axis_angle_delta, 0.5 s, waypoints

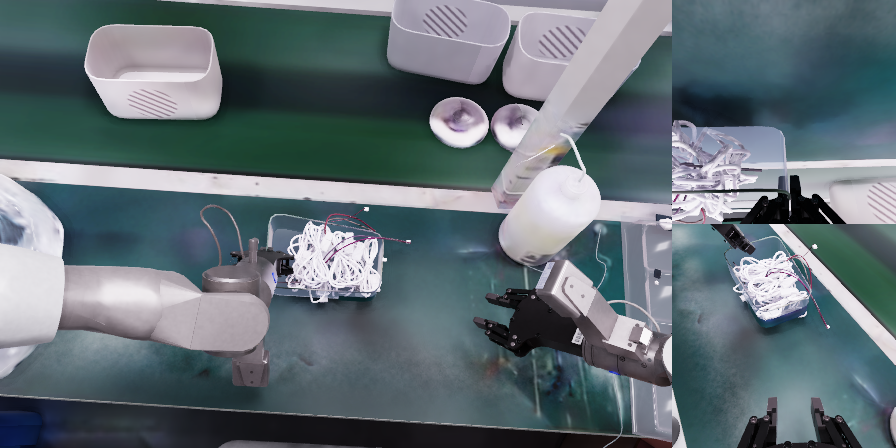R 375 -214 121, 37 67 -64, 88 -48 1, 31. L 460 104 65, 56 2 -83, -2 100 0, 2. Camera 160 10 868, 40 -1 -91, 6 -100 3

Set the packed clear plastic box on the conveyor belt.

right position: 0.0 0.0 0.0; rotation: -0.80 0.03 0.61 0.1; gripper: 3.0
left position: 10.8 0.7 0.3; rotation: -0.18 -0.93 0.31 0.8; gripper: 0.0
